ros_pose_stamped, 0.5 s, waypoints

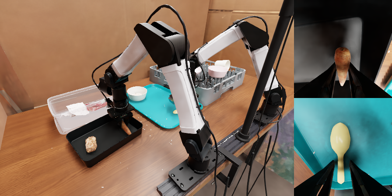R 279 7 18, -1 0 -100, 99 -11 -1, 32. L 335 351 23, -1 0 -100, 4 -100 0, 27. Camera -173 564 475, 72 -49 -50, -57 -82 -1
right_pose: {position: {x: 0.2793, y: 0.0072, z: 0.0177}, orientation: {x: -0.744, y: -0.668, z: 0.003, w: 0.001}}
right_gripper: {position: 0.0325}
left_pose: {position: {x: 0.3347, y: 0.3509, z: 0.0233}, orientation: {x: 1.000, y: 0.020, z: -0.003, w: 0.000}}
left_gripper: {position: 0.0267}

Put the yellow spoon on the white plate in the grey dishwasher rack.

right_pose: {position: {x: 0.2791, y: 0.0052, z: 0.0137}, orientation: {x: -0.745, y: -0.667, z: 0.008, w: -0.001}}
right_gripper: {position: 0.0000}
left_gripper: {position: 0.0432}
